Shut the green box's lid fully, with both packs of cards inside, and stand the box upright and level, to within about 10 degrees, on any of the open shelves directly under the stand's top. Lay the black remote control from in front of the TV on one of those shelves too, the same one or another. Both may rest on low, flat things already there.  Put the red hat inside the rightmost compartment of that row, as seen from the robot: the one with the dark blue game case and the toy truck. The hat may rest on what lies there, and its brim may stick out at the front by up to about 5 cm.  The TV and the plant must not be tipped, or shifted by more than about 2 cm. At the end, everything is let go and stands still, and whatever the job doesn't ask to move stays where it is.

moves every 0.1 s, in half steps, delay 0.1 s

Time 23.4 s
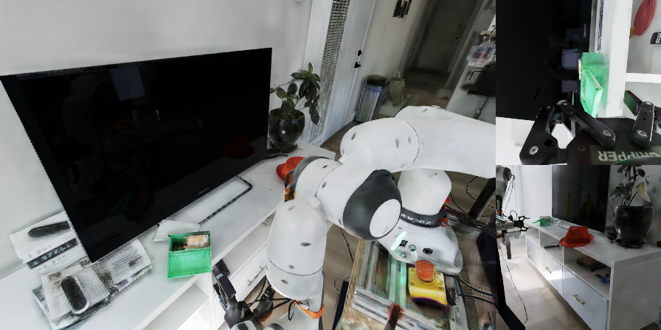C533 R475682364443493582499600507078e544576339

R466500537500502500474
R472500534499502499484
R476500529499504499494
R481498524499502499486
R483498522500502500486
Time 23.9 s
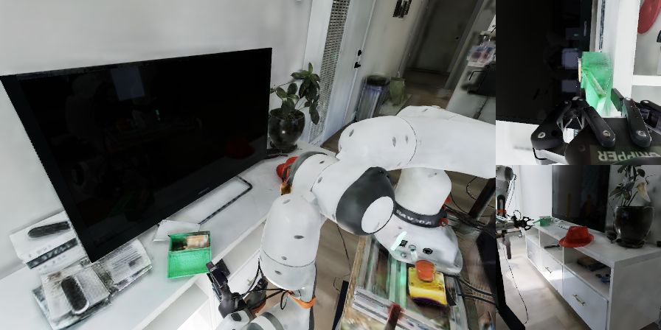C533 R470682370442493582498600507045e542575342

R489492509501502499460
R497488497501502499467
R501476487500502497468e502476489
R505464483499502499477e502462486
R505468477484502497481
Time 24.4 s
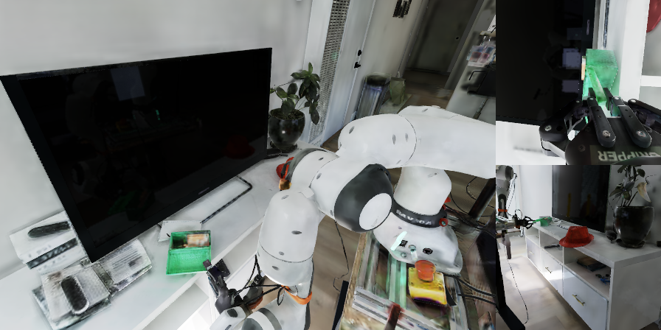C533 R467679370442492581498600508018e542573342

R507474471469504493484
R507476469459504492485
R507472469450506493485
R507468471447510493485
R504468474447514493490
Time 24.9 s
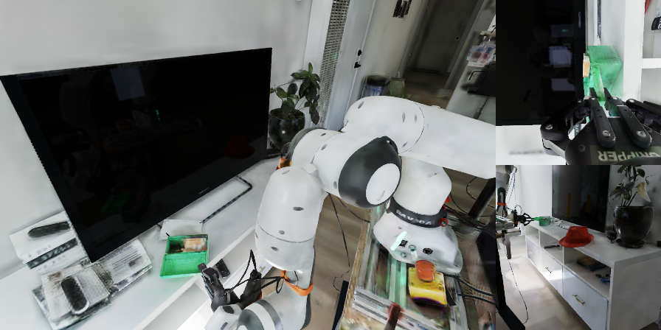C533 R465675364441509580503600491015e541560344

R502468474447520493490
R499470472446524494490
R496472469447526495490
R493472469449526497490
R490474469449526497490
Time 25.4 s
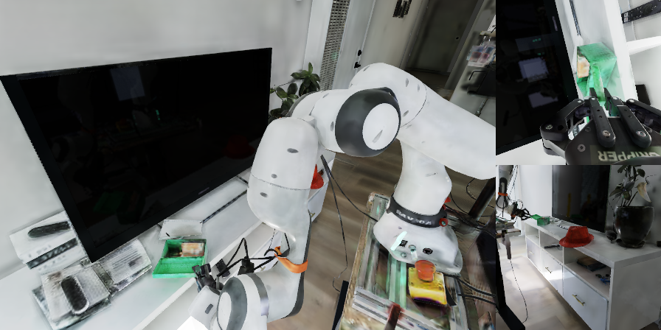C533 R462670358449538577506591460015e539544353

R489476471450528498490
R489476474449528500490
R487478475449528500490
R489478485448528501490
R493480493449528502490
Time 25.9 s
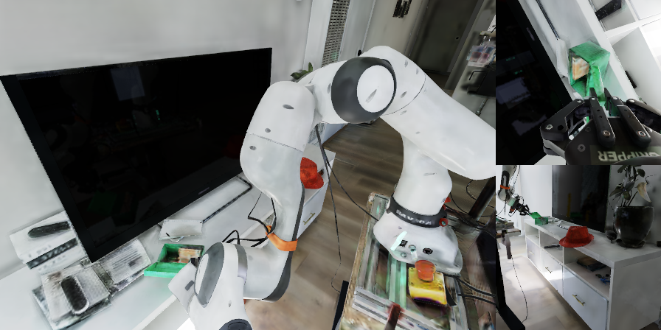C533 R458665352459561568501575434015e540535363

R496482504448528504490e514454562
R499484510448528504490
R502484513449528505490
R504486514449530505490
R505488515449530508490
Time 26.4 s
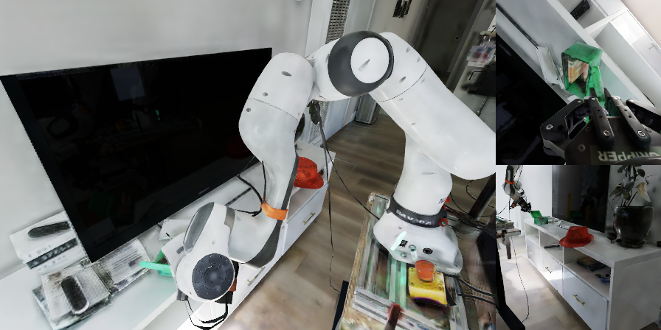C533 R455662353464579550491551414015e542527374

R506490517449530508490
R507492519449532508490
R507492519451532509490
R508496515465526506517
R508498510479520502517
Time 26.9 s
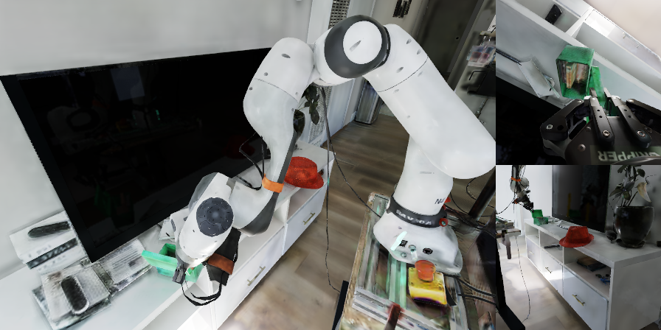C533 R454660355464589529478522405015e545522386

R504498504492514500517
R500496497494512500508
R494492495496512502500
R493492499496512502500
R493494502499510501500
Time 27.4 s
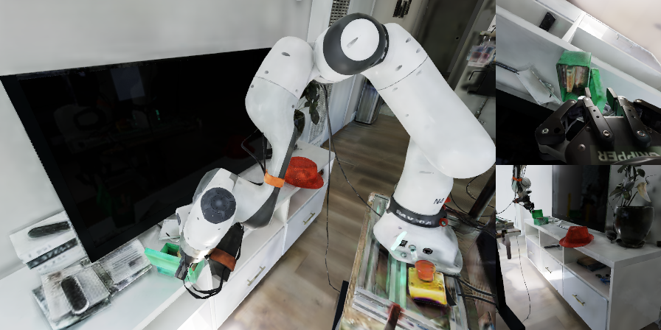C533 R456660356465590524474516405032e546522389

R493494505500506500500
R493498505
R495500506
R496500504
R475490510503500500522
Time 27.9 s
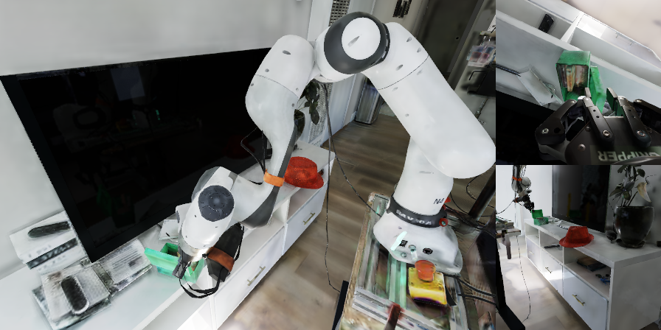C533 R455659356465591525470514406032e546521389

R454480512501500499522
R463478523500498500519
R480482531501496499509
R504492547
R519494560500494497500
